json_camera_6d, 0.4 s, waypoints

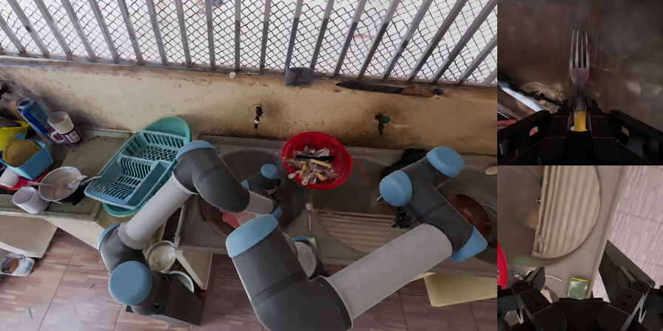R 456 154 849, -6 58 81, 15 81 -56, 85. L 95 218 1377, 0 67 74, 93 27 -25, 12. Camera 1072, 2 -56 -83
{"right": {"position": [0.456, 0.154, 0.849], "rotation": [0.987, -0.092, 0.135, 0.153, 0.811, -0.564], "gripper": 0.085}, "left": {"position": [0.095, 0.218, 1.377], "rotation": [0.369, -0.686, 0.627, 0.929, 0.275, -0.247], "gripper": 0.012}}

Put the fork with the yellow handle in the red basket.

{"right": {"position": [0.456, 0.154, 0.849], "rotation": [0.986, -0.091, 0.136, 0.153, 0.811, -0.564], "gripper": 0.085}, "left": {"position": [0.103, 0.197, 1.376], "rotation": [0.330, -0.731, 0.598, 0.943, 0.227, -0.242], "gripper": 0.000}}
